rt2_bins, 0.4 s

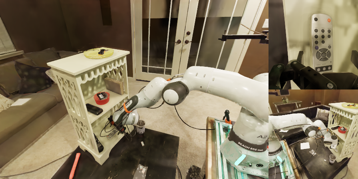R 764 -40 118, 42 18 -89, 90 -19 39, 88. Camera 254 561 963, 39 -76 -51, -90 -44 -3

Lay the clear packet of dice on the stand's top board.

0 87 153 136 104 144 133 0
